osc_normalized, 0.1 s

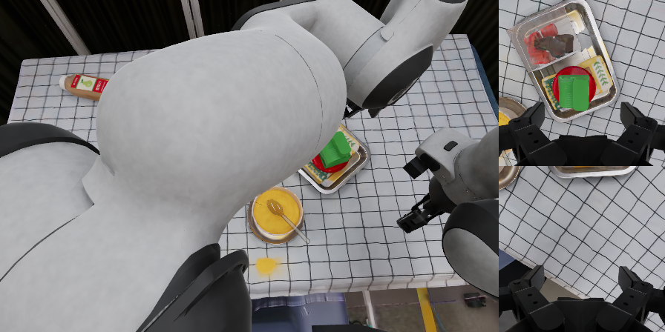R 303 -327 175, 0 0 -100, 58 -82 0, 85. L 502 -225 187, 4 1 -100, 29 -96 0, 85. Camera 158 4 779, 38 -1 -93, -3 -100 0

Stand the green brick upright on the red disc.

[0.000, 0.000, 0.000, 0.000, 0.000, 0.000, -1.00, 0.001, -0.001, -0.002, 0.002, -0.005, 0.001, -1.00]
